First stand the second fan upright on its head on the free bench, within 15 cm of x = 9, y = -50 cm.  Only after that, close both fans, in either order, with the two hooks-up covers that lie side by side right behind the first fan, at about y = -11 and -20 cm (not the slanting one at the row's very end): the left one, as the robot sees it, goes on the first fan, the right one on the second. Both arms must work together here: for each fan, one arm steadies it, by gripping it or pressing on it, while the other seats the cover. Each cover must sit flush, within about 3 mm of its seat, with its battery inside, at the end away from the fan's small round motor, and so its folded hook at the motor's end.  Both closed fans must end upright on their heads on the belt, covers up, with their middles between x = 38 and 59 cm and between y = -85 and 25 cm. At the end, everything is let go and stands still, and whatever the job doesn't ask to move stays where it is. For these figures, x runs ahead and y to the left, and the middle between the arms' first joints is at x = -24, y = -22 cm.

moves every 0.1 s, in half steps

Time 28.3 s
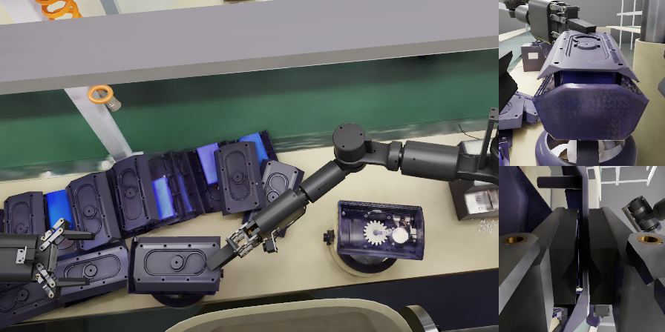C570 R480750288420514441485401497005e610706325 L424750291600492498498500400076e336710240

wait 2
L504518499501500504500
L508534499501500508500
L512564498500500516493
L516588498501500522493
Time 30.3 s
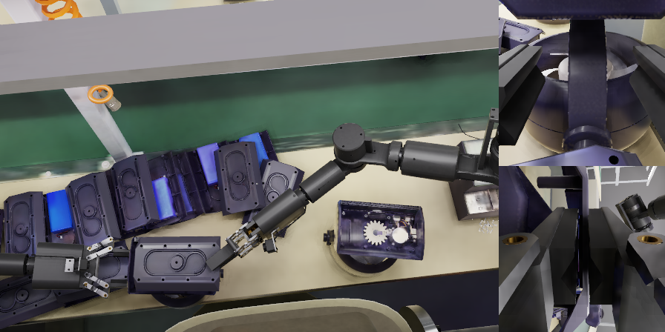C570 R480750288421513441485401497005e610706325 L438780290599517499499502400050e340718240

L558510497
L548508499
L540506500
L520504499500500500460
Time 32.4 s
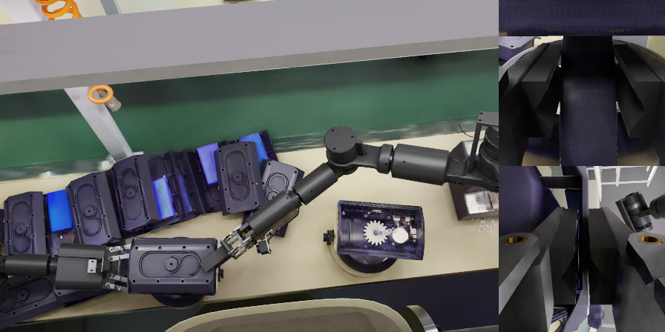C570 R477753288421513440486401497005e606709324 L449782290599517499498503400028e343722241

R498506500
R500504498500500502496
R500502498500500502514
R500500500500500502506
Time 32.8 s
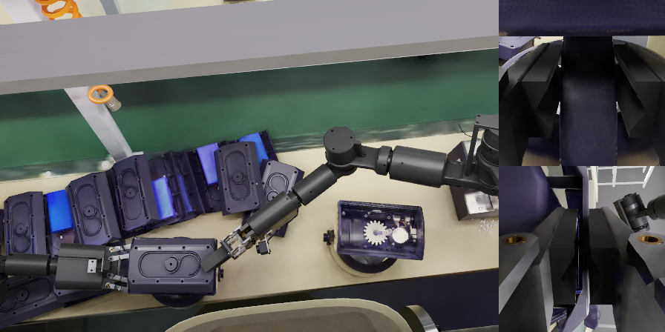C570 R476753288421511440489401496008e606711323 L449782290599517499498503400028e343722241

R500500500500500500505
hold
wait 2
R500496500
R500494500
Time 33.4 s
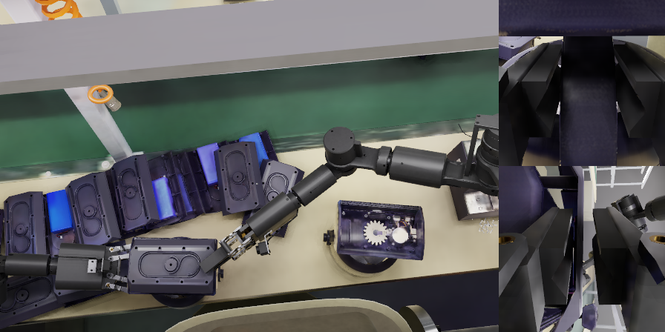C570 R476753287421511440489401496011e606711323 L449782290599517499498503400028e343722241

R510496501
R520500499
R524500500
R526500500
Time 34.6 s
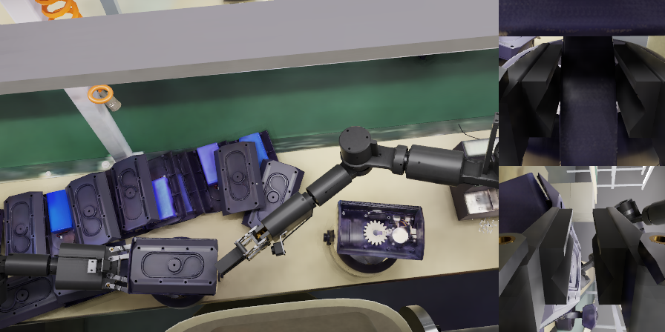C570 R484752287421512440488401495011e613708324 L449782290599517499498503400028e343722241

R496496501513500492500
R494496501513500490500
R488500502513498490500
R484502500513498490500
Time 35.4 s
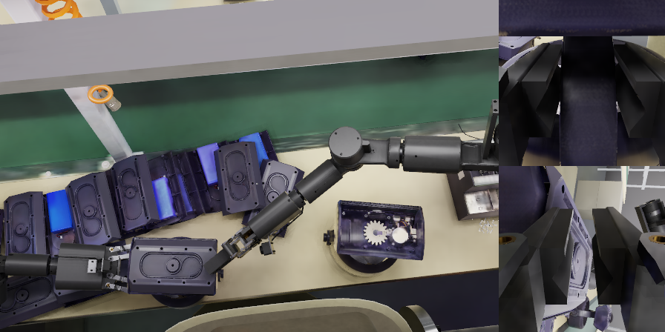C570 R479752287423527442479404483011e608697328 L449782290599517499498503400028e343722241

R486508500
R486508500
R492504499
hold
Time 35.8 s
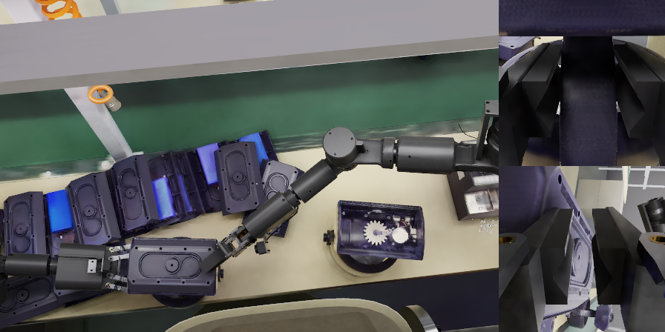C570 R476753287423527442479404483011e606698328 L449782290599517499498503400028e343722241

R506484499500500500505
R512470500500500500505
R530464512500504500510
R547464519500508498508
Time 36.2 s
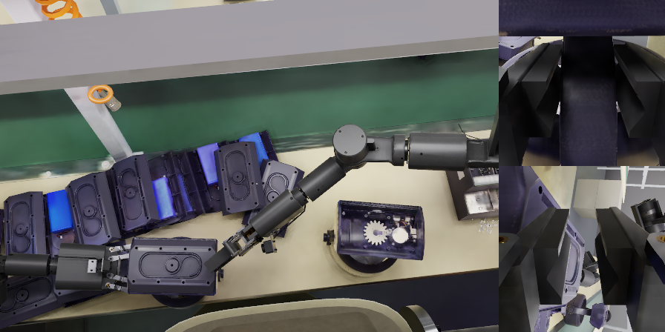C570 R481748288422527443479404483016e612694328 L449782290599517499498503400028e343722241

R565464529500512498514
R576462533500514498511
R561472529498512498512
R540482522500508500507
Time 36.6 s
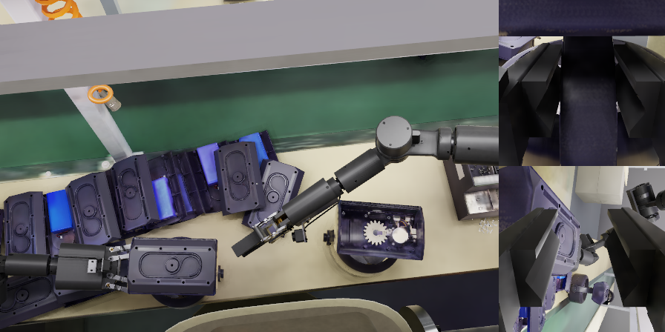C570 R493741293418528450477404485028e627686327 L449782290599517499498503400028e343722241

R520492509500504500505
R507498503
hold
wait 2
L500482500
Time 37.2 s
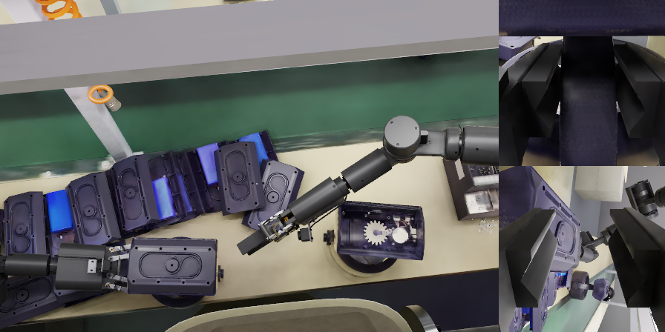C570 R495741294417527451476404486030e630686326 L449782290598517499498503400028e342722241

L500464500
L505446507499496496490
L509434517501494494490
R500500500500506502500 L519424536504486489490
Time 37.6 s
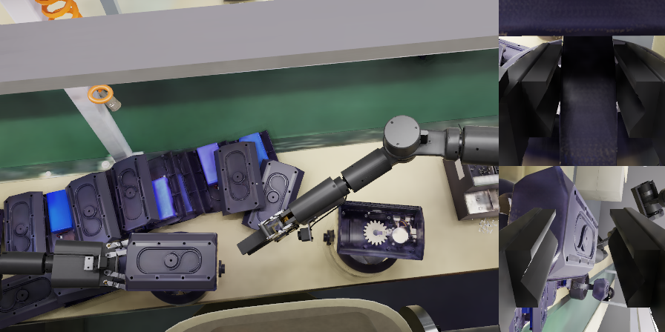C570 R495740294417527451477404486030e631686326 L451771292599515503502504400028e340718239

R500500500499512504500 L528420554508478485490
R498500502497522509500 L528436579506470485490
R498498502496530511500 L527454597506466485490
R501500504496536513500 L524470608504464487490
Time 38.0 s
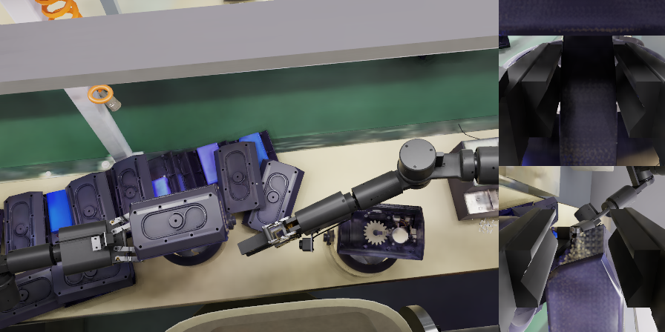C570 R495740294408521466481402491030e638693321 L456760310597505525525507403028e342723234

R503502506496538513500 L522478610504462489490
R497512509496540511500 L521486612505462491490
R492520511495540509500 L519488612503462491490
R484538515496540503500 L517492613503462493490
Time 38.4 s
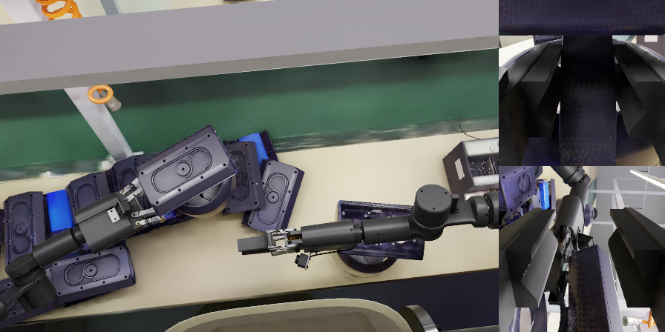C570 R494743296401513494487401498030e646712310 L460758334586499551551508414028e354737231

R479552519500542498500 L517494613503464493490
R471566521501540494500 L517496613501464494490
R465582521494540489500 L515498615501462494490
R459588524500538484500 L513502613499464496490
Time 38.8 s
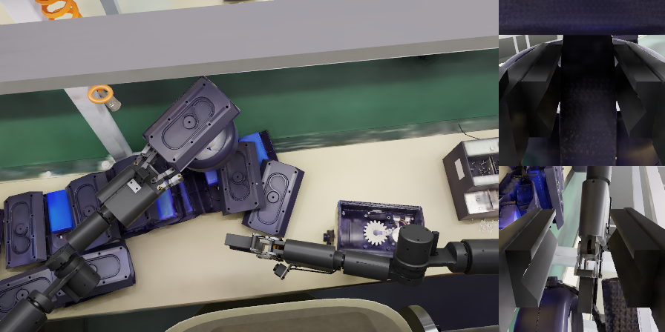C570 R487758302405519523480402500030e639736292 L463759358569497573573507432028e375751231

R456592529501536482500 L513506611497464496490e623550522
R460590530501534482500 L509514612494464499490
R464586528501534480500 L508520610488466498490
R478578528501534478500 L504530607484468502490
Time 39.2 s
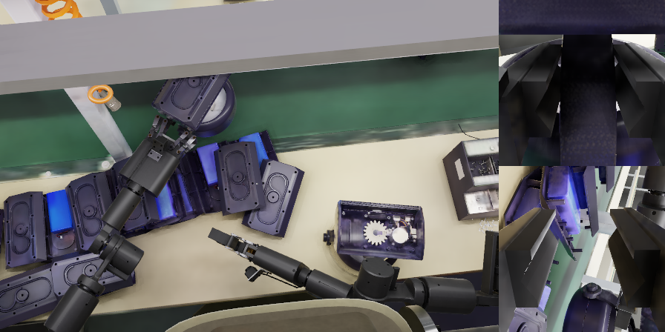C570 R480775308416530544468405504030e623751276 L465764378550501586586504450028e398759236

R490568528499536480500e415538407 L501538603482470503490
R526542526495534481500e442524426 L499536585484476502490
R554520524493532479500 L500530569486480502490
R576498521491528481500 L501522546490486503490
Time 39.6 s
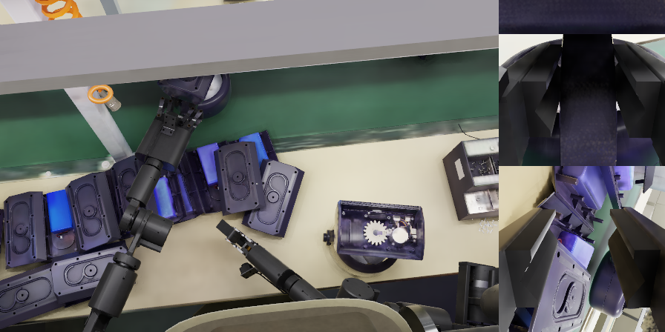C570 R486784315437545564455412517030e611757261 L464774397532515594595502468028e423757246

R587480513492524485500 L500514530494492501490
R570484510493516491500 L499514520498496500490
R548490507495510495500e507496521 L499516518498496500490
R523494505497506496500e502496530 L502520512
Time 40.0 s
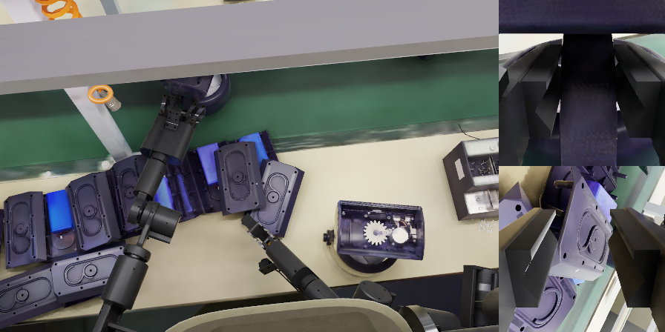C570 R499782317448552568451417526030e612757260 L463779401528519594596501471028e430755249

R504496501 L503520506
L500520502
L500520502
Re500498516 L500510502
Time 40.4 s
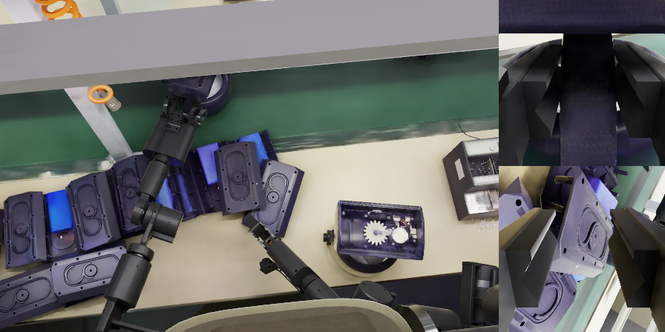C570 R499781317448552568451417527030e612756261 L464782402528517594596502471028e432754250

Re500498516
hold
hold
hold
R495510509 L500500500500500500540
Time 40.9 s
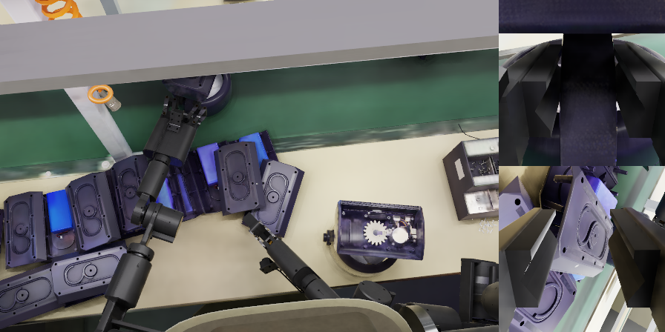C570 R499781317448552568451417527030e611756263 L464782402528517594596502471028e432754250

R489520518498500500500 L500500500500500500540
R481530525494500499500 L500498500500500500540
R476536530494500499500e482492539 L500500500500500500522
R478528528496502499500e480492539 L500500500500500500507
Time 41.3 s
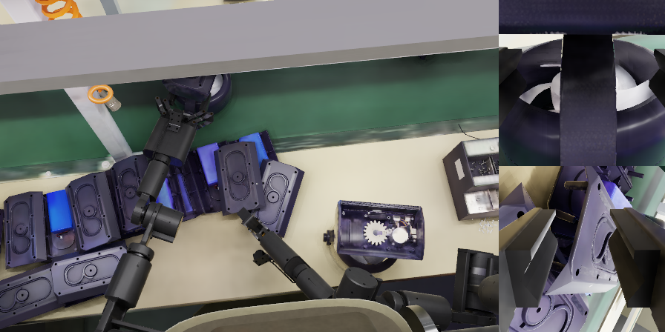C570 R496789323449555566450418530030e609755268 L464782402528517594596501471069e432754250

R483518525495502497500
R483516521
R481516523497500496500
R483514523 L496498486
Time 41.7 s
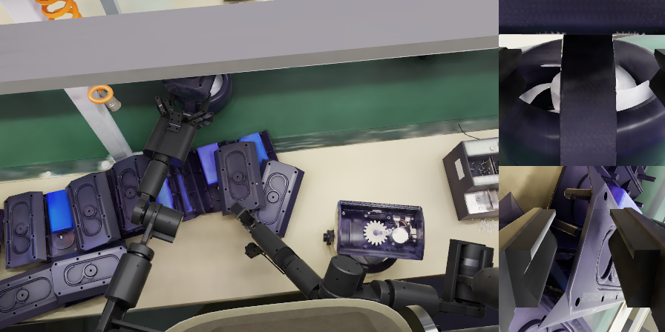C570 R492793326451558565449420532030e604754272 L464781401528517594596501471069e431755249

R483512521 L492498475
R492502511501500504500 L491500465
R496490503503500508500e514496512 L488498459
R500490500505500509496e520498509 L488500457
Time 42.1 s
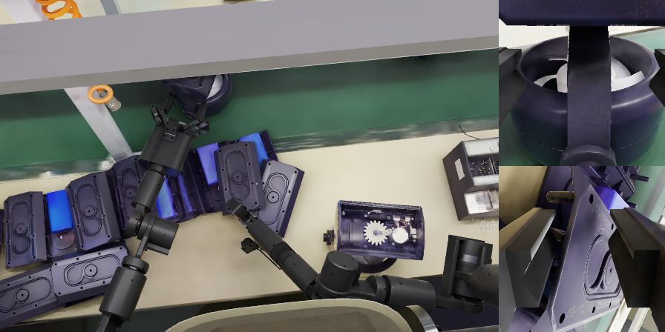C570 R490792329449555566452418531030e604754274 L461780394528517595596501471069e429757242

R500490500507498509500 L490498457
R500490500508498511493 L487496451
R500490500508498511500 L484498446
R500492500510498511494 L487500451
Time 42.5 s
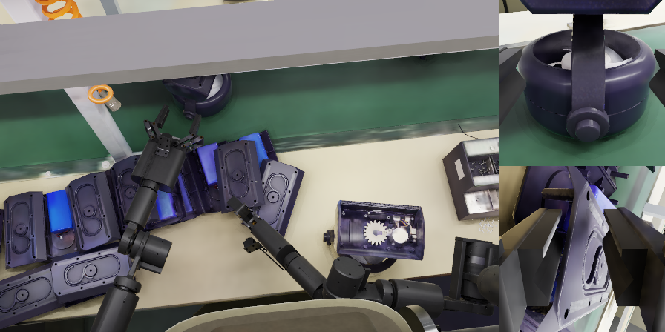C570 R490789329444547568459413526023e609754273 L458779384528517595596502471069e425759233

R500490500510500513500 L490500461
R500490500510498513494 L495500479
R500492500510498513500e521500493 L499502492
R500492502510498513494 L500500500
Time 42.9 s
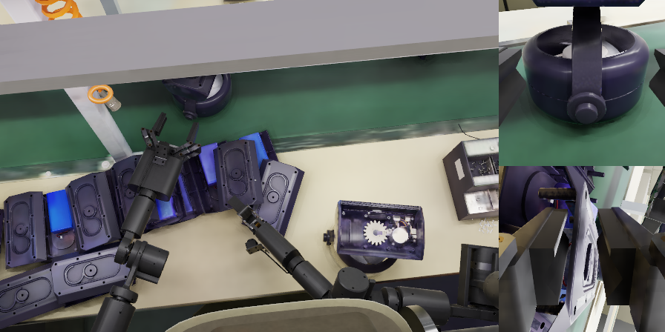C570 R489787329439536571468407519016e613755270 L457779381528517594596502471069e424759228

R500490500510498513500
R500492500508500511495
R500494500507500509500
R500496500505498505488
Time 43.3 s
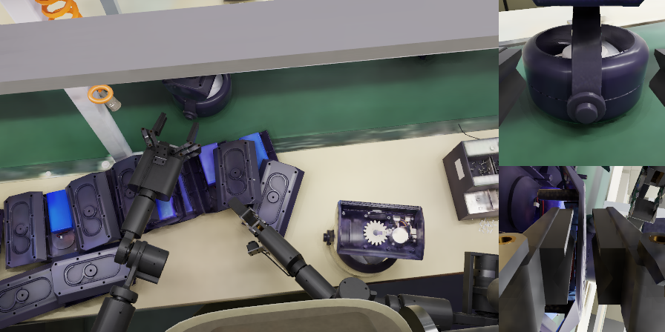C570 R489786329436527572475404514008e615755266 L457779381528517594596502471069e424759228

R500498500502498502490
hold
hold
hold
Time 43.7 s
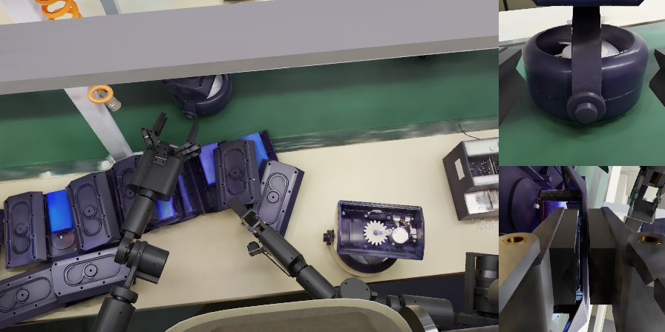C570 R489786328435527571476404514005e616755266 L457780381528517594596501471069e424759228

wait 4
R508488501
R519476503
R521464503
R519458503
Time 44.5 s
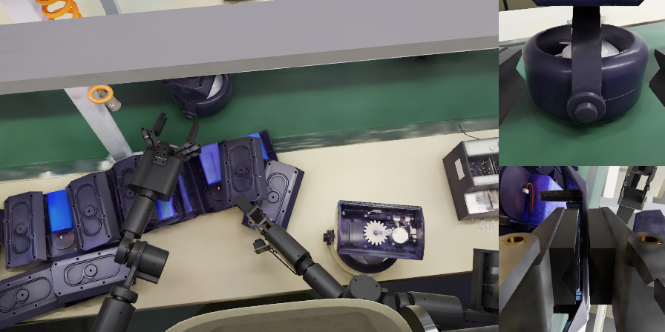C570 R493781329436527572476404515005e619754269 L457780381528517594596501471069e424759228

R514442510
R509428517502496502496
R498422527503488506496e525464585
R493424535505482505496e531450602
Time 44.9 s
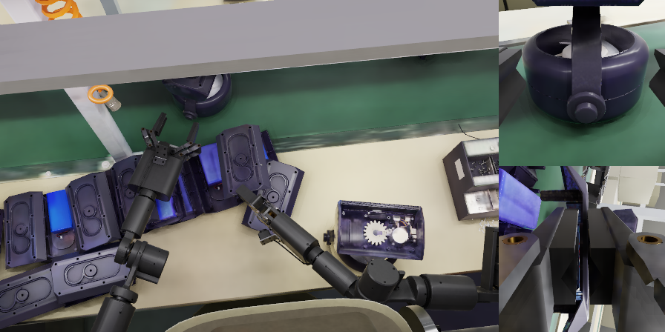C570 R493767332431525567477403513005e624748281 L457780381528517594596501471069e424759228

R491412548509478507496
R488404554509476509496
R490400558509472509496
R492400558510470511496e551386598
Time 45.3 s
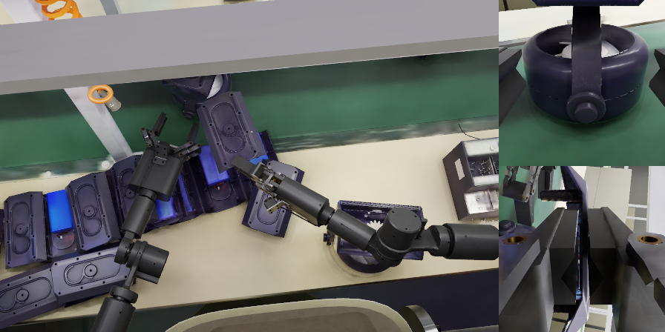C570 R491747343417517554483402504005e634731301 L457780381528517594596501471069e423759228

R521410543507466509496 L510496486502504500500
R547418527507462507496 L520490473504510497500
R580440506505462505496 L539484450505520495500
R599460485503464504496 L552478432509528495500
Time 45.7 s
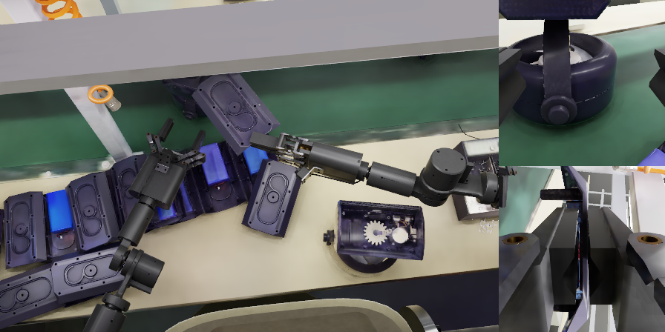C570 R503732347405510530489401496005e652707308 L464776373538513591592501461069e414760225

R607482472498468500496 L557474419509532493505
R606492466498472500496 L558468413511534492505
R606500462498474500496 L557464411511536492505
R603506456496476499496e550456456 L555462411509536493500
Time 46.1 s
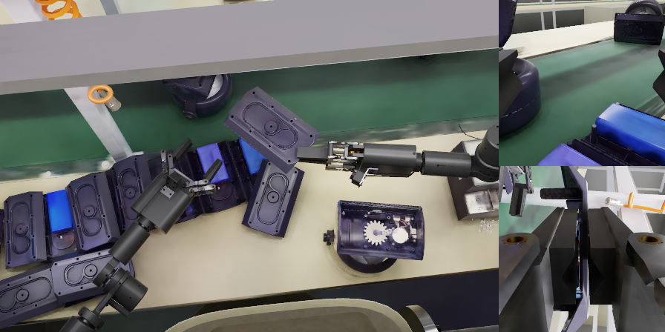C570 R525732338401510509489401497005e667696299 L476769355561503579579499439072e394758223

R602510454495478497496e540458460 L558462415509536493500
R601508457498478498496 L565462418509538493500
R600512455498478498496 L570466427505540495500
R600514453496480499496 L575470434503540495500
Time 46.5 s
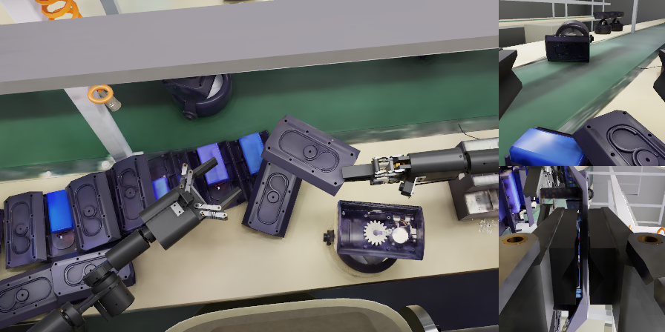C570 R546734328401512492488401498005e674689291 L491761338581496559559499419072e379753232

R600514453496480499496 L578474442504540497500
R600514451496478499496 L581474446504542497500
R600514451495478497496 L581476449504542497505
R600514453495478497496 L584478451504540499505e516480597
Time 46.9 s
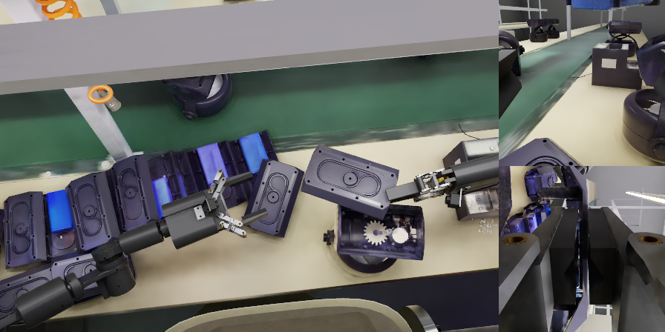C570 R568737318404513476487401500005e677687287 L508756327595493532532498405074e375748253

R600514453496478499496 L584478453502540500500e534482592
R598514451496476499496 L586478453504540499500
R592516450494476499496 L580478456504538497500
R586518455494476499496 L576478456502536498500
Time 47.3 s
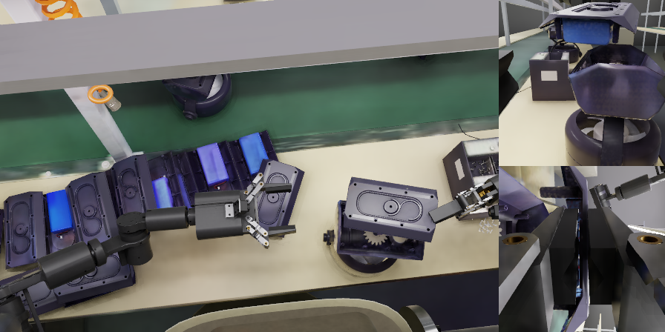C570 R588740308410513459485401501005e676688287 L526752317600492504504498400075e384744271

R561514465496480499496 L556482469502528500500
R541510476496486501496 L539488478504518499500
R519504489498494500496 L519494491502508500500e526502508
R504500497 L506496497
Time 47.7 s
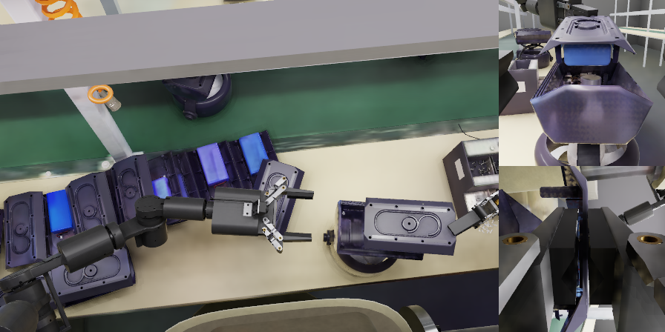C570 R596743304413512452484401503005e675690290 L533750313599491492492500400075e392742277

hold
hold
hold
R488502500502498502496
R476504500504496501496
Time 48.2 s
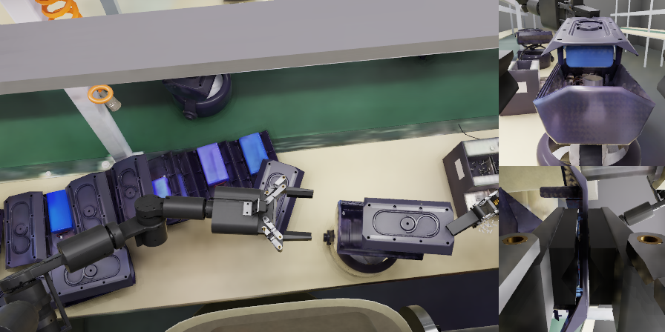C570 R594743304414513451484401502005e674691290 L533750313599491492492500400075e392743277

R470514500504496499496
R468522503504496499496
R476526502
R486526500
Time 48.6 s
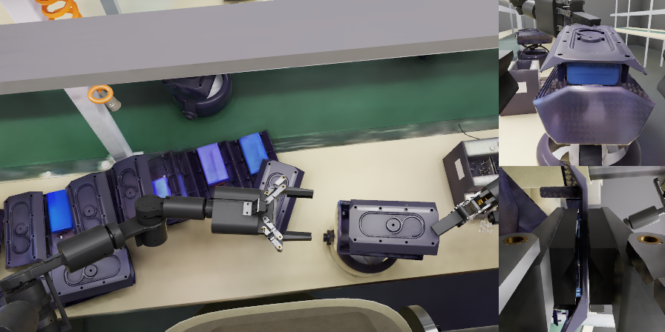C570 R589747304415514449484401499005e672693293 L533750313599491492492500400075e392743277

R496516501
R498504500
hold
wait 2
L502518498501500506500
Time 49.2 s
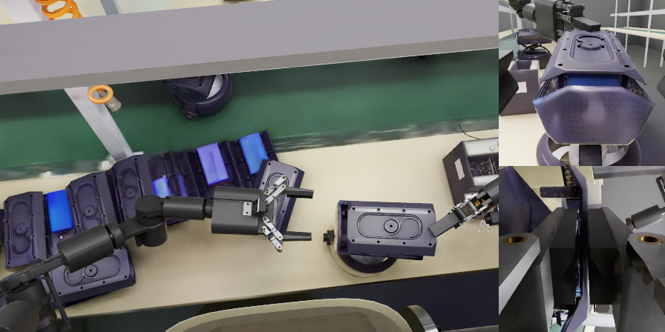C570 R589749304415514450484401499005e672694293 L533750313599492492492500400075e392743277

L504534497502500512500
L510560497503500522494
L511580494504500530494e508502501
L511590494507500531489
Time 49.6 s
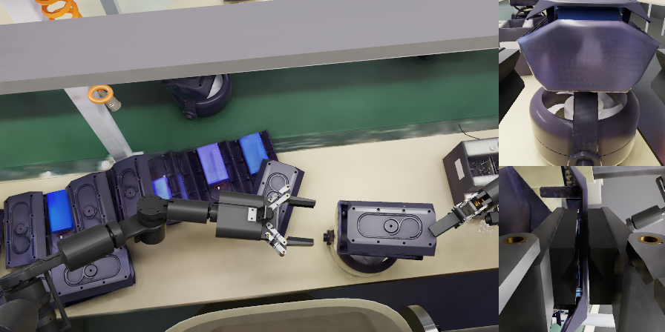C570 R589749304415514450484401499005e672694293 L534765312599510492492500400068e392742278

L512588496509500531493
L507568495506502523494
L506544497504502516500
L504520499501500508500
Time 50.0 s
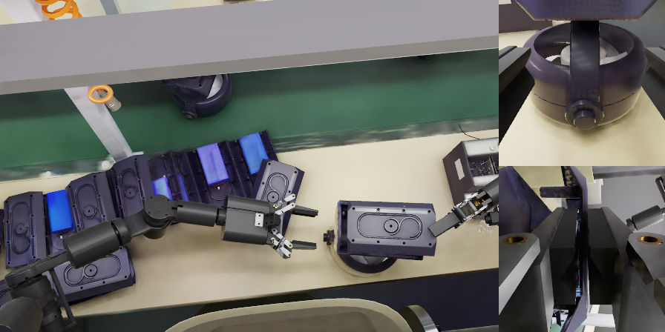C570 R589749304415514450484401499005e672694293 L536777311597525492492501400061e395742279

L502504500
hold
hold
hold
L516502500
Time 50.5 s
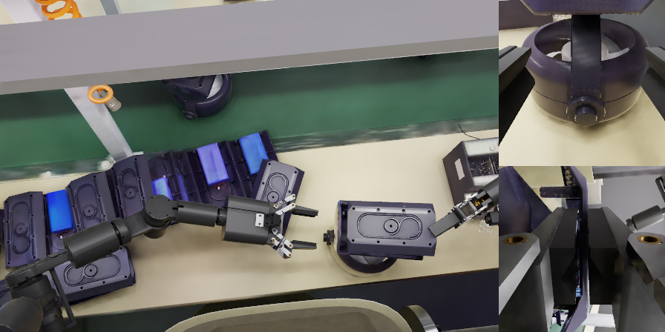C570 R589749304415514450484401499005e672694293 L536778311596525493492502400061e395742279

L532506497
L548508495500500500491
L560512493500500500491
L562512493500500500489e569518486
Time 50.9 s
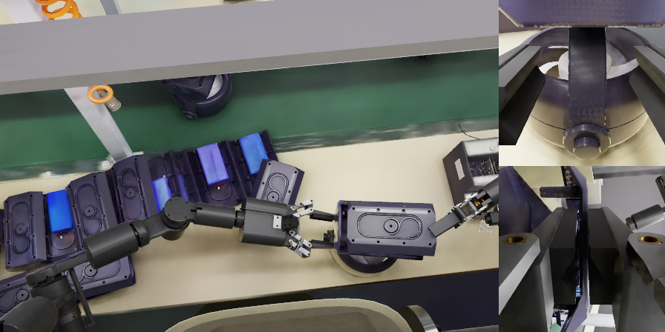C570 R589749304415514450484401499005e672694293 L547780310596526493492501400049e405743279

L560512493e568518482
L549510493
L540508494
L520504497500502500460
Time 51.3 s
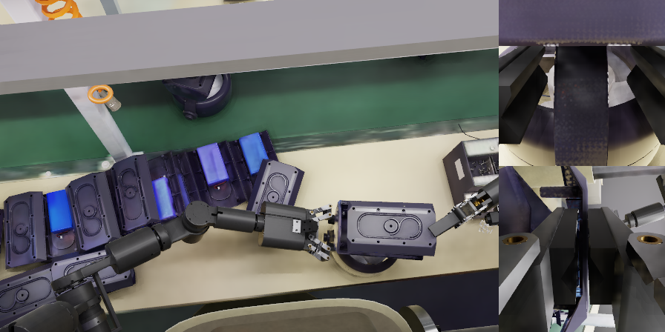C570 R589749304415514450484401499005e672694293 L556782309596526492491501400041e415745277

L506500499500502500460e513504492
L502500502500500500465e507506491
L502500500500500500474
L500500500500500500474
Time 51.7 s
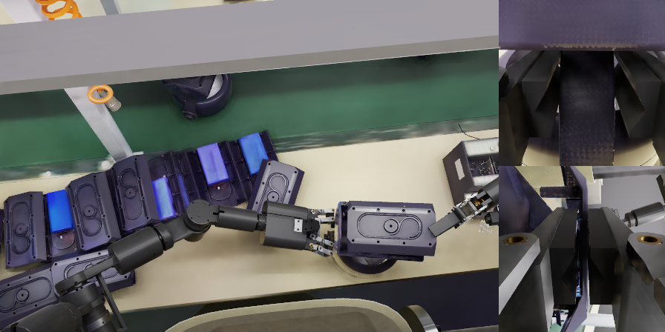C570 R589749304415514450484401499005e672694293 L557782309596526492491501400028e417746276

L500500500500500500474
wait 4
R498506500
R494512501
R492514501
R492514499
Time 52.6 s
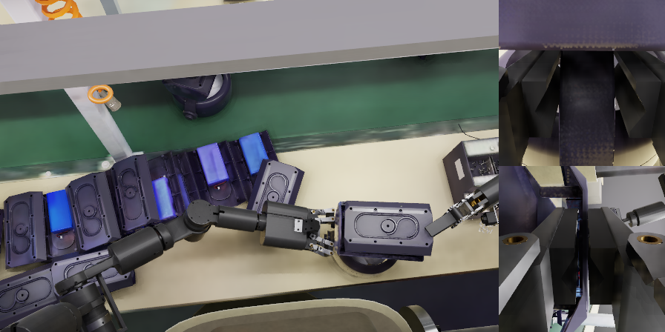C570 R587751305415514450484401499005e671695294 L557782309596526492491501400028e417746276

R488510500500500502496
R486506500
R492506501501500504496
R496506501
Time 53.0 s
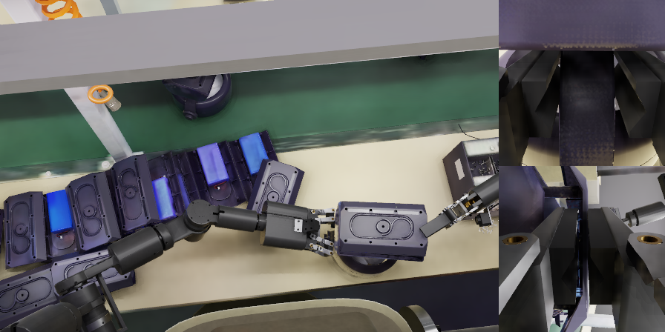C570 R585752305415513450486401498005e669697295 L556782309596526492491501400028e417746276

R498504500501500504496
R500504500
R500502500500500502514
R500500500500500500506
